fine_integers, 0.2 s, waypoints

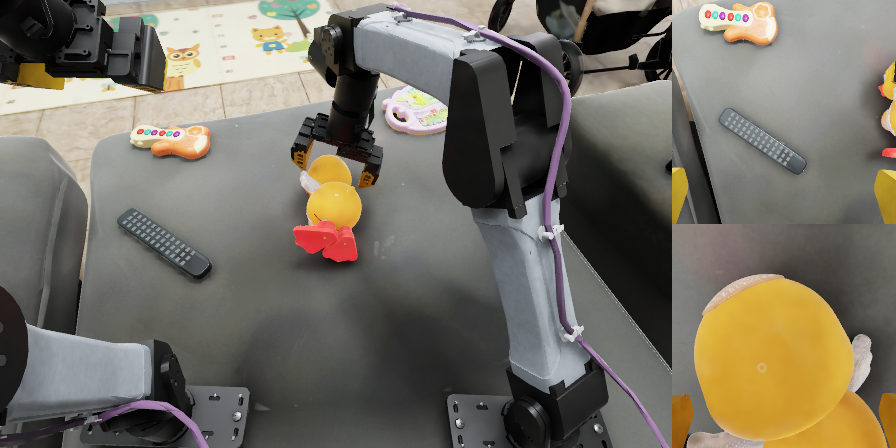R 380 32 78, -9 18 -98, -21 -96 -15, 93. L 278 279 315, 47 0 -88, 1 -100 0, 93. Camera -70 26 551, 58 0 -81, 3 -100 2
38009,3168,7764,-29546,3080,1582,9300,27834,27883,31527,30476,199,7606,9300

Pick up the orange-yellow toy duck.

38645,3741,6192,-29329,2998,1002,9300,27832,27882,31529,30476,199,7606,9300
